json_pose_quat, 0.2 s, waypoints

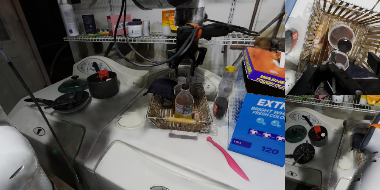R 508 -240 235, 0 0 -100, -60 80 0, 56. Camera -18 -371 463, 74 45 -51, 49 -87 -6
{"arm": {"position": [0.508, -0.240, 0.235], "rotation": [0.000, -0.315, 0.949, -0.002], "gripper": 0.056}}

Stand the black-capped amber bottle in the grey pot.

{"arm": {"position": [0.507, -0.249, 0.209], "rotation": [-0.001, -0.314, 0.949, -0.002]}}
